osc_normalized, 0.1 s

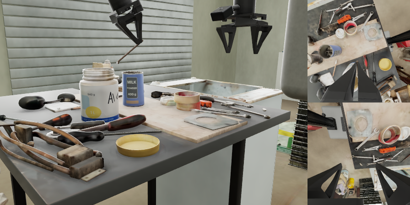R 298 -176 202, -1 0 -100, 100 2 -1, 89. L 439 75 228, -10 -42 -90, -97 23 0, 4. Camera -194 450 221, 81 -55 -22, -56 -83 0

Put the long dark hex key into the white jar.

[0.000, 0.000, 0.000, 0.000, 0.000, 0.000, -0.97, 0.047, 0.051, 0.022, -0.083, 0.019, 0.078, 1.00]
